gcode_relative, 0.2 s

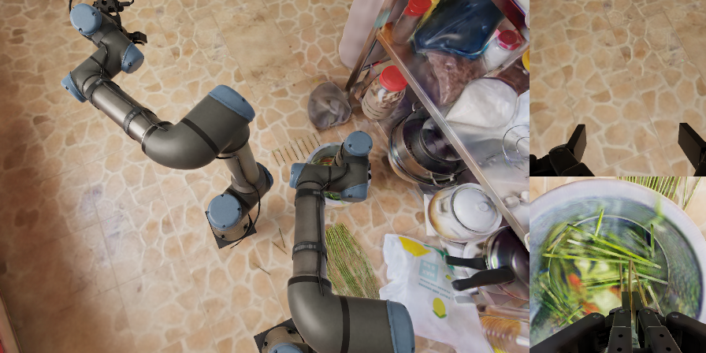R 428 226 300, 0 0 -100, -99 -13 0, 5. L -77 930 490, 17 47 -87, 94 -33 0, 87. Camera 43 9 1406, 12 28 -95, 91 -41 0

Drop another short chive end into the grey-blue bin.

T1 G91 G1 X11.7 Y4.8 Z-5.4 A0.0 B0.0 C0.0 S4.8
